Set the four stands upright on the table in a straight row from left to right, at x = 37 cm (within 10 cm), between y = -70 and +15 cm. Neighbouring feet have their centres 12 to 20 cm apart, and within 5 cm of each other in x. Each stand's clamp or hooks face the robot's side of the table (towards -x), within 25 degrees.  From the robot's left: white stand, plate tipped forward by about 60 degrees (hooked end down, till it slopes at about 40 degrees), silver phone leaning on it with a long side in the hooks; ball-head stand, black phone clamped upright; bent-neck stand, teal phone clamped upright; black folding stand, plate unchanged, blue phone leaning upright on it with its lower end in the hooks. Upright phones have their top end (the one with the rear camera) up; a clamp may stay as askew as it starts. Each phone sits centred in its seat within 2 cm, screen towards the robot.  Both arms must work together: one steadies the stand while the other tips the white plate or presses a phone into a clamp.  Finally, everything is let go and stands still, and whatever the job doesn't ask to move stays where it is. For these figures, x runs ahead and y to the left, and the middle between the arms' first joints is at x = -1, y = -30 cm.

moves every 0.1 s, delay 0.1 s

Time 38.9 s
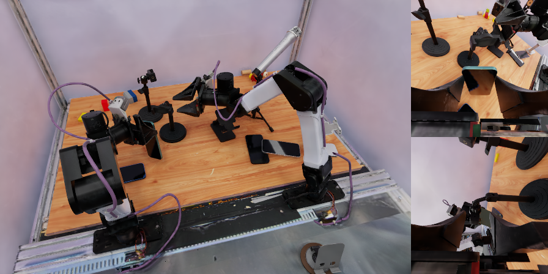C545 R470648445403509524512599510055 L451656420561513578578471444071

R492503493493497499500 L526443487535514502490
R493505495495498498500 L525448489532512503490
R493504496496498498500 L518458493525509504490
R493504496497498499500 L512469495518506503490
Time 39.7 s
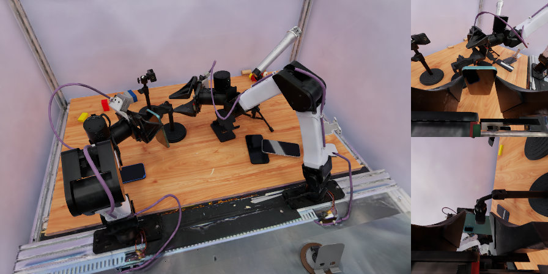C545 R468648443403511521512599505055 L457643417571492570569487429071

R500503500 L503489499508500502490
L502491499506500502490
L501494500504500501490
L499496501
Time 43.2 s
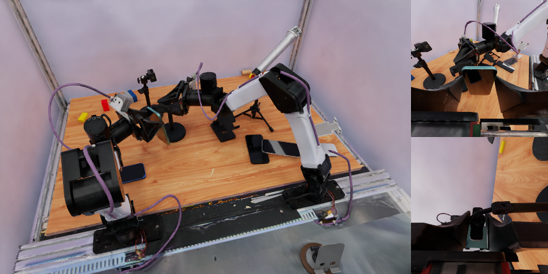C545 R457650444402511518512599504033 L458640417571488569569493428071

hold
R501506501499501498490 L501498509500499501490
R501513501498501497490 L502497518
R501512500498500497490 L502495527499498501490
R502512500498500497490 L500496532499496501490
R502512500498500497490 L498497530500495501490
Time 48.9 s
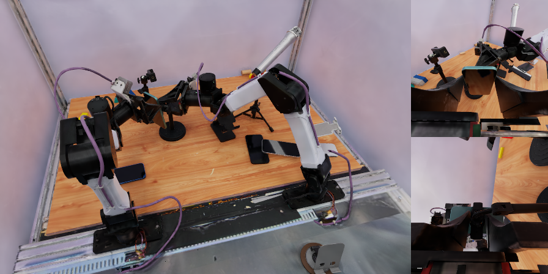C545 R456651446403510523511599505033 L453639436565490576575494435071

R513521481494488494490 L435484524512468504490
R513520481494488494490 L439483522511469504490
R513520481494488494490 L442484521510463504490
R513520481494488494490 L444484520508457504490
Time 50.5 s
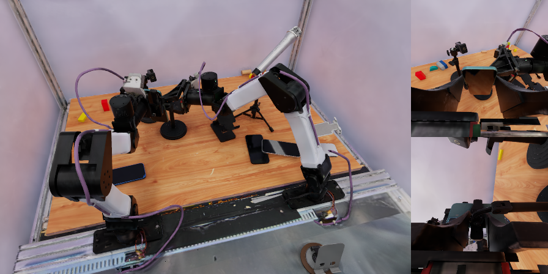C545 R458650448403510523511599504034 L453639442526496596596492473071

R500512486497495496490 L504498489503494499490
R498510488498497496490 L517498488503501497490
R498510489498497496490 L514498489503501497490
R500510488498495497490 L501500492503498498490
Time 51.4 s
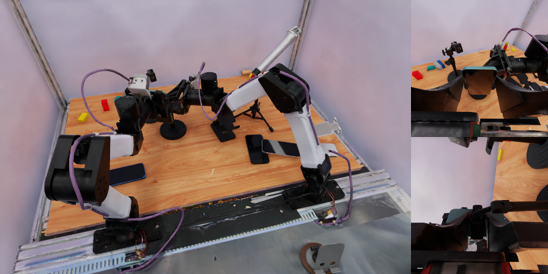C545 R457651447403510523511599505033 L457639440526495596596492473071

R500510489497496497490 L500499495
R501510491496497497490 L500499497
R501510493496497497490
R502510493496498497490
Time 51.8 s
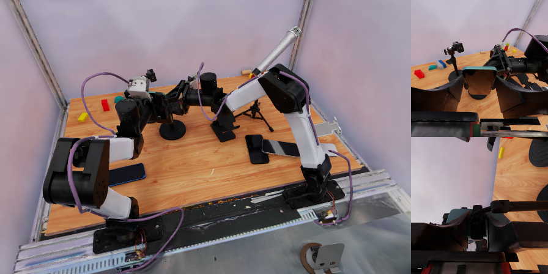C545 R457651446403510522511599506033 L457639439525494597596492475071

R502510493496498497490
R502510493496498496490
R502510493496498496490
R502510494496498497490
R502510494496498497490
R502510494496498497490
R502510494496498496490
R502510494496498497490
R502510494496498496490 L501499500500501499515
R502510494496498497490 L501500501500501499515
R502510494496498497490 L501500501500501499514
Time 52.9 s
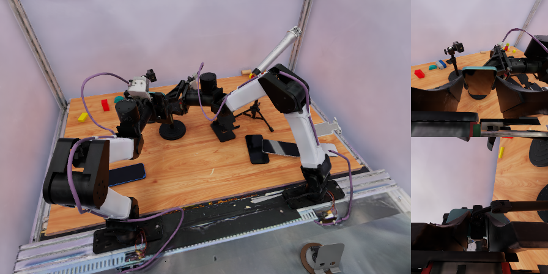C545 R457651446403510522511599506033 L456638439523492597597491476078

R502510493496497497490 L507507500497504500500
R502510493497497497490 L506513489495505501500
R502510493497497497490 L504514478495505501500
R502510493497497497490 L500517467495504501500
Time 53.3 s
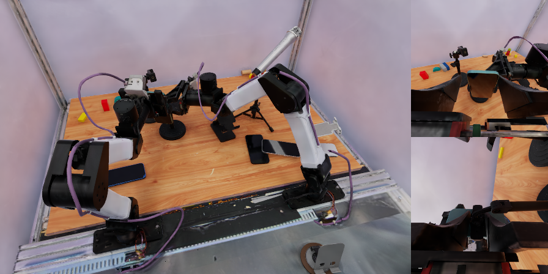C545 R457651446403510522511599505033 L454634438520487597597491478086

R502510493497497497490 L498524462492504500500
R502510493497497497490 L497539469484500496500
R502510493497497497490 L499554478476498492500
R502499495498498497490 L499564487470494488500
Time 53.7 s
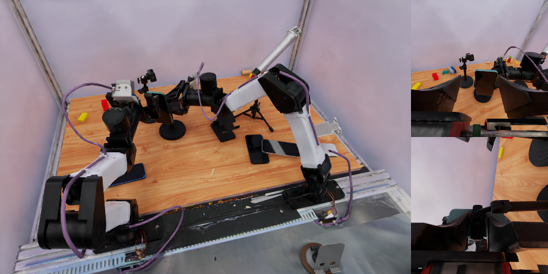C545 R457651446403510522511599505033 L448627428513479597598489485086

R501489496498499498490 L497570491467492485500
R501478498499499499490 L498571492466491484500
R500468499500500500490 L498567492467491484500
R511460493501495501490 L499560491469490484500
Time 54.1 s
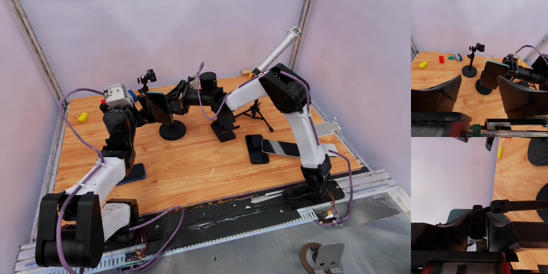C545 R457651447403513522514599504033 L441637425493497600596472506086

R523453487502490503490 L499552491471489483500
R541454477502482505490 L500545490473489483500
R555455468502476508490 L500544489473488483500
R558459469503476510490 L501547488473488484500
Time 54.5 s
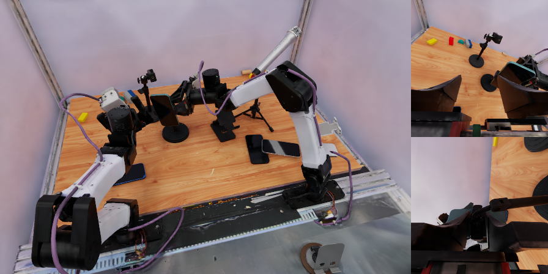C545 R466651440402519507519598501034 L436643424475514596587459528086

R556463472504477511490 L502550487472488484500
R543466478505481511490 L503551484472488484500
R534471482506485511490 L502549482473487484500
R520470490507491510490 L503548480473487484500
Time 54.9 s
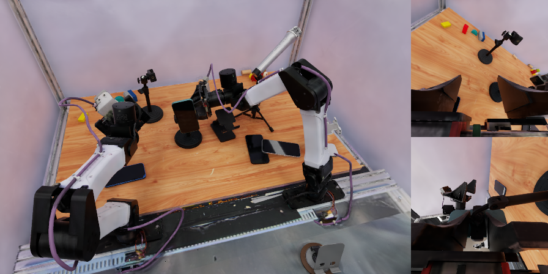C545 R479651432402517487517599500034 L432649422463529588575453547086

R511469497507496510490 L504547478473486483500
R505470501507499509490 L505548477473486483500
R503470503507501508490 L505547475473485483500
R502470504507501508490 L506547472473485484500
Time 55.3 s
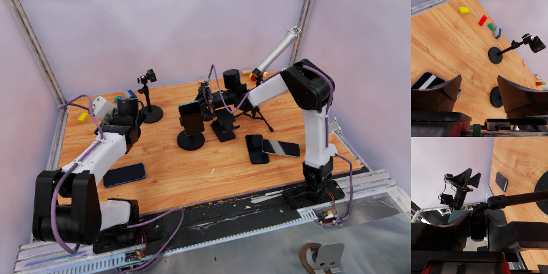C545 R483651430403515481515599501034 L429656420452548573554450568086

R502470504507501508490 L506546469473484484500
R501471504507501507490 L506544467473483484500
R501472504507501507490 L505543465473482484500
R499473504507501507490 L505541463473481484500
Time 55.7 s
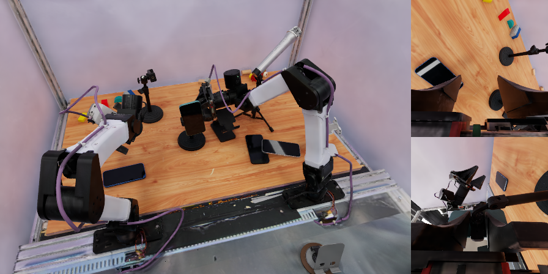C545 R483651430403515481516599500034 L428661417447562558535453581086

R498473504508501508490 L505540461472480484500
R497474503508501508490 L506539459472480484500
R497475502509501508490 L508538458472480484500
R496476502510500508490 L510538456472480483500
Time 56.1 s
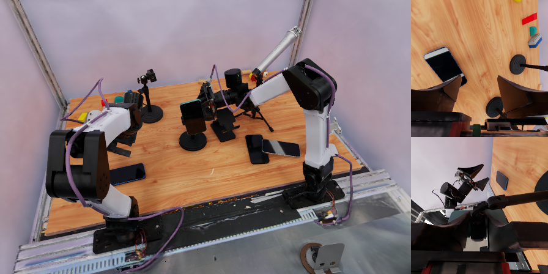C545 R484649430403515481516599497034 L425668414444575535508462592086

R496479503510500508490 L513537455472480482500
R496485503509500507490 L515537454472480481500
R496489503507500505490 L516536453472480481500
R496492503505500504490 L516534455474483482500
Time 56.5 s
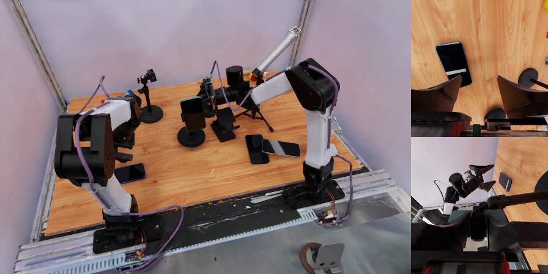C545 R484646430402512482512599502033 L423676409446583514484474595086

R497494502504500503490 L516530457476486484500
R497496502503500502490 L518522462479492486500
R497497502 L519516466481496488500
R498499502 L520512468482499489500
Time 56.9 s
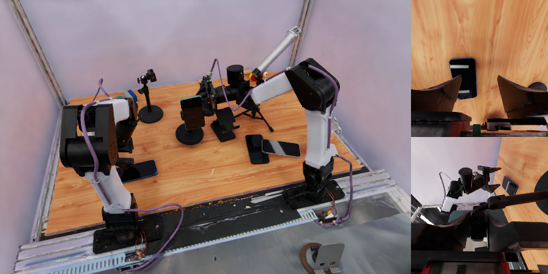C545 R484644430402510482510599505034 L422680406450587503471480594086

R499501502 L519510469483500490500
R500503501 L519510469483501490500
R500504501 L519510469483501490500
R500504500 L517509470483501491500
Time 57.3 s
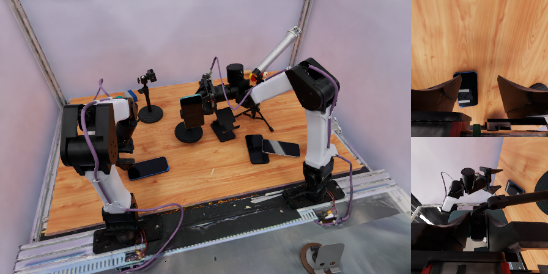C545 R483643431402510482509599506034 L423681406452588501470482594086

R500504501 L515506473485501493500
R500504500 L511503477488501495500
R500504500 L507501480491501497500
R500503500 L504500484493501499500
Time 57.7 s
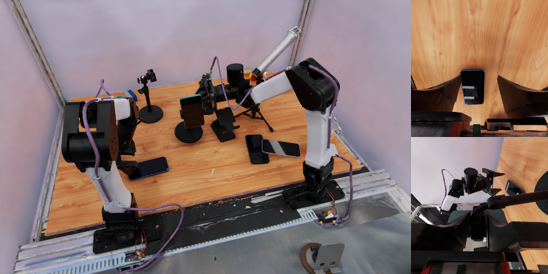C545 R483643431402510482509599506034 L426683402458590494469492595086

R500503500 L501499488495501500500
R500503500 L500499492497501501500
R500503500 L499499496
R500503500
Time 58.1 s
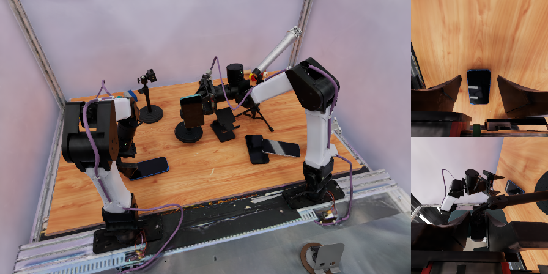C545 R483643431402510482509599507033 L427683398459590489469498595086

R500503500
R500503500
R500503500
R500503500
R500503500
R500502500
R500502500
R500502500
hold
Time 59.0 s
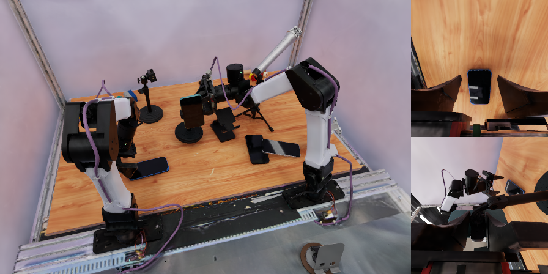C545 R483643431402510482509599506033 L427683398459590489469498595086

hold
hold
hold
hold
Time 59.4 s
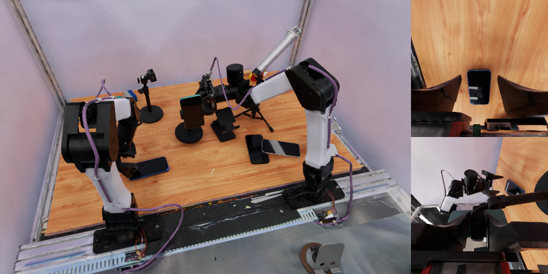C545 R483644431402510482509599506033 L427683399458590489470497595086

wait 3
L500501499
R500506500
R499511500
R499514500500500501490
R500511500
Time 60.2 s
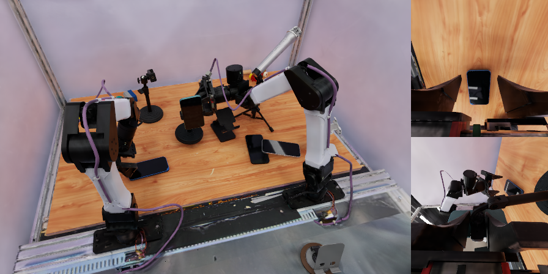C545 R483646431402511482510599505033 L426683399458590490470497595086

R501509499
R502508497
R502508497
R502511497
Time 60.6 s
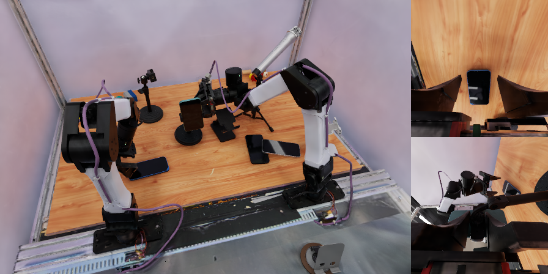C545 R483648432402510482509599506033 L426683399458590490470497595086

R503512498
R503511497
R503508497
R502505496
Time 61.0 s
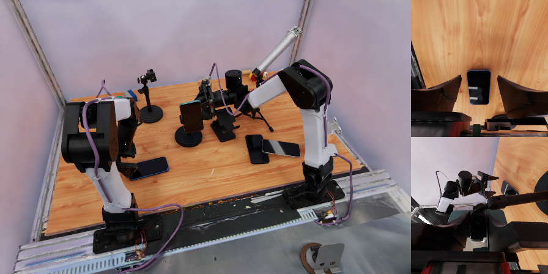C545 R483650432402510482509599506033 L426683399458590490470497595086

R503505497
R503505497
R503505497
R503505497
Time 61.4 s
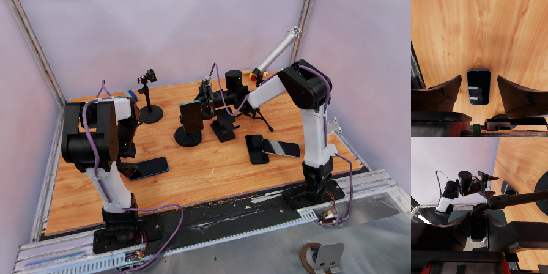C545 R483650432402509482508599507033 L426683399458590490470497595086

R502505497
R502505498
R501504498
R501504499
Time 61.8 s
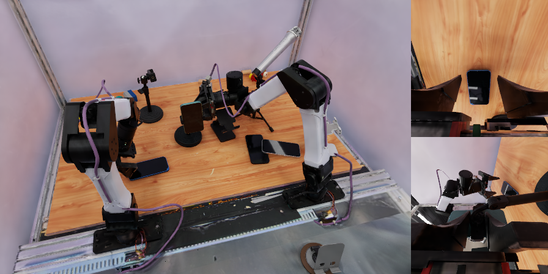C545 R483650431402508483507599508033 L426683399458590490470497595086

R501504499
R501504499
R501504499
R501504499
R501504499
R501504499
R501504499
R501504499
R501504499
R501504499
R501504499
R501504499
R500504499
R500504499
R501504499
R501504500
R501504500
R500504499
R500493499497501495490
R501484500495502492490
R501477500494503490490
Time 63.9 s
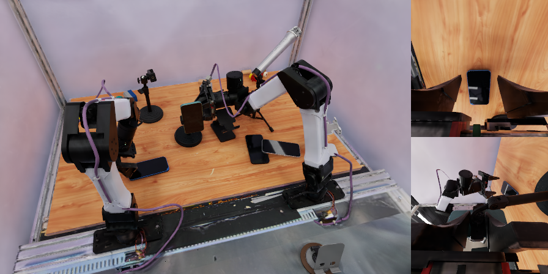C545 R483650431402510483509599507033 L426683399458590490470497595086

R500471502495504491490
R498470505500503496490
R496470506503502500490
R495472506505501503490
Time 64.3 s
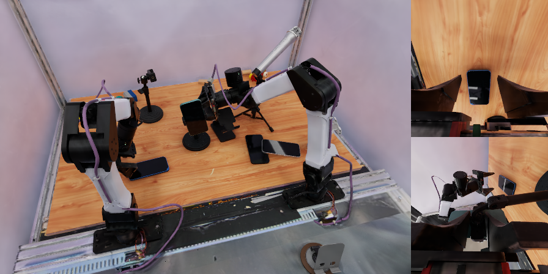C545 R485650430404522484523597496034 L426683399458590490470497595086

R494472506506501505490
R494472506506501506490
R494472506506501506490
R494473506506501506490
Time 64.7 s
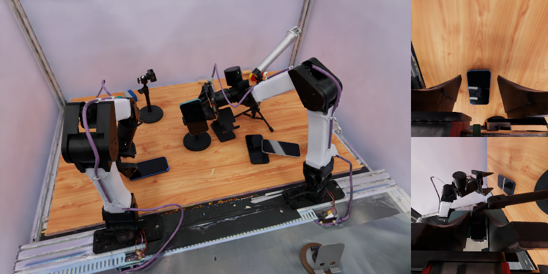C545 R485650430404523484524597495034 L426683399458590490470497595086

R495474505506501506490
R496475503507500507490
R496476502507499508490
R497478500507498508490
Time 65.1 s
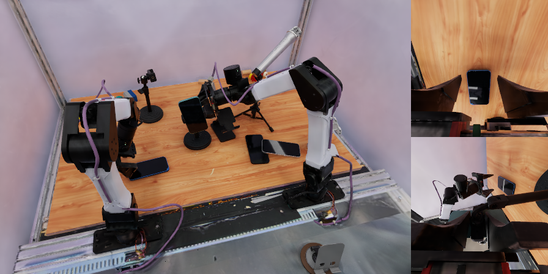C545 R485648431404524486525597494033 L426683399458590490470497595086

R497482500507498507490
R498488499506498505490
R499494499504498503490
R500498498502498502490
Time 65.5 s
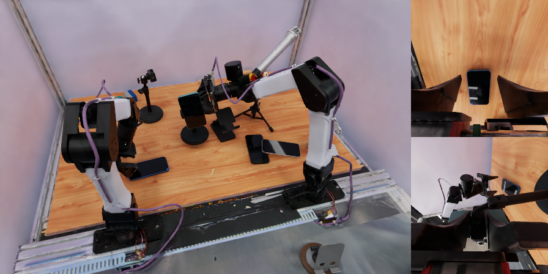C545 R484644432403520487520598499033 L426683399458590490470497595086

R500500497
R500501497
R500502498
R500503499
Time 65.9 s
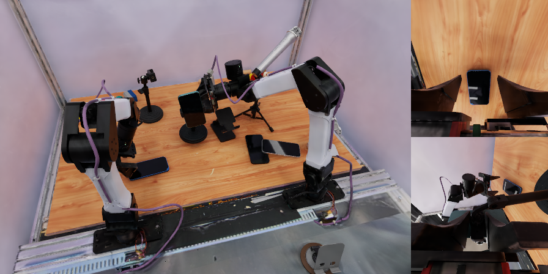C545 R484643432403518486518598500034 L426683399458590490470497595086

R500504499
R500503500
R500503500
R500503500
R500503500
R500510500
R500516500
R500520500
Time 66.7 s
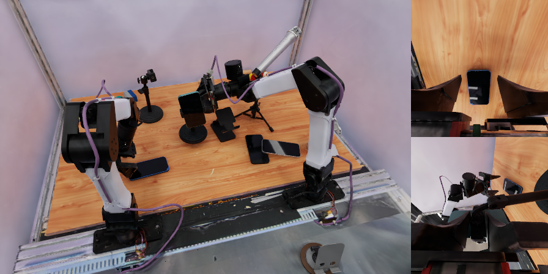C545 R484643432403518486518598501033 L426683399458590490470497595086

R500521500499501498490
R501526499498501497490
R500529499497501496490
R500531500496502496490
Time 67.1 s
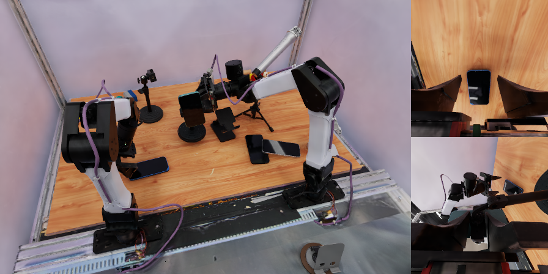C545 R483643431402516486516599503033 L426683399458590490470497595086

R500532501496502496490
R500533502496502496490
R500532503496502496490
R500529503496502496490
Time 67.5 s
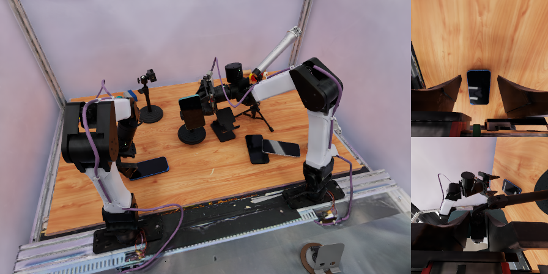C545 R483645431402516485516599503033 L426683399458590490470497595086

R501526502496502496490
R501523502496502496490
R501523502496502496490
R501523502496502496490
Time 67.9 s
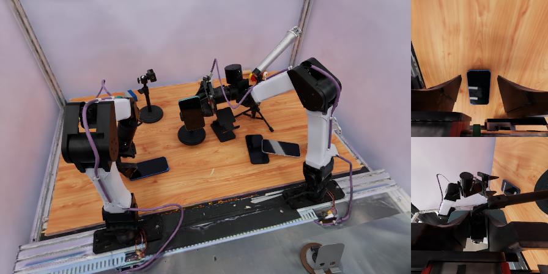C545 R483646431402516485516599504033 L426683399458590490470497595086

R501523502496502496490
R501521502496502496490
R501516502497502497490
R500507502
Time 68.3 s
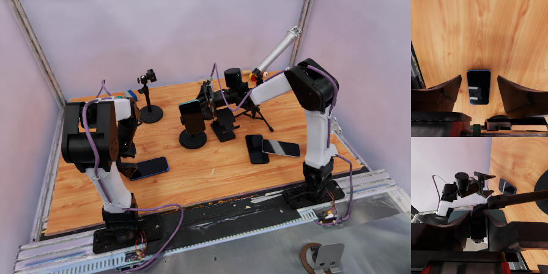C545 R484651431403518485518598501033 L426683399458590490470497595086

R500502502
R500502502
R500502502
R501502501
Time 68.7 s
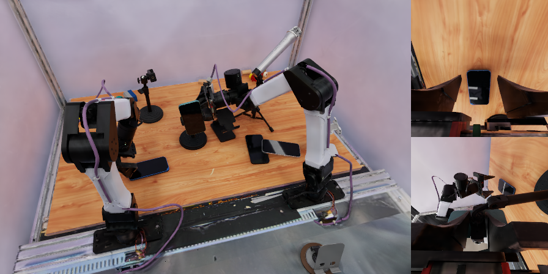C545 R483651431403518486518598500033 L426683399458590490470497595086

R501502501
R501502501
R501502501
R501502501
R501502500
R501502500
R500501500499500499523 L495494498499506499500
R500501500499500499523 L489488497499512498500
R500501500499500499522 L484481495499520497500
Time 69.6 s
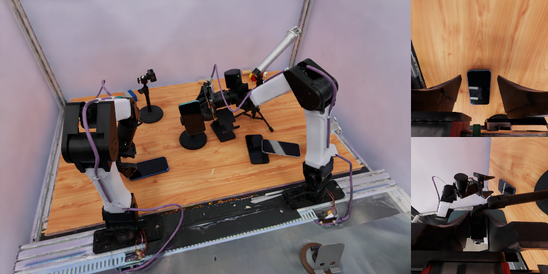C545 R483651431402517486517598501053 L426683398458590489474499596086

R501502500 L478473495500524496500
R512501501498500497500 L478470496501528496500
R523500503498500497500 L480470497500530496500
R533498501498499497500 L482471498500532496500
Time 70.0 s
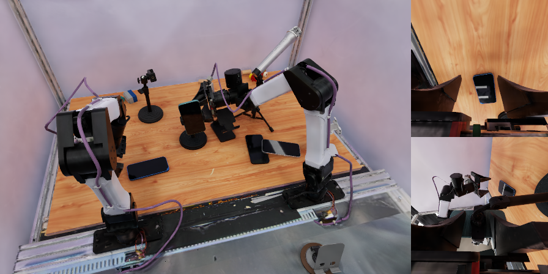C545 R484650432402517487517599503055 L420677395459591494490502599086

R541496501497499497500 L482470500501532496500
R544496489501496498500 L482468502503533496500
R546496476506494498500 L482466503504533496500
R538500461512490498500 L483467502504533497500
